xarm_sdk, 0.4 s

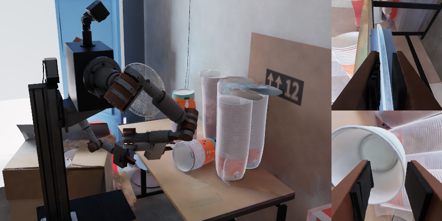R 334 -132 166, 90 32 -28, 34 -14 93, 30. L 197 126 -34, 50 -86 -15, -9 12 -99, 9. Camera -334 -1717 992, 35 87 -34, 93 -37 0
right.set_servo_cartesian([333.9, -131.8, 166.4, 106.6, -13.3, 105.7])
right.set_gripper_position(357)
left.set_servo_cartesian([196.6, 126.2, -34.3, -98.5, -1.0, -149.7])
left.set_gripper_position(110)

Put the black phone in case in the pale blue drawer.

right.set_servo_cartesian([345.7, -140.1, 170.4, 104.6, -9.4, 109.7])
right.set_gripper_position(359)
left.set_servo_cartesian([204.1, 126.3, -34.3, -98.5, -0.8, -150.0])
left.set_gripper_position(50)
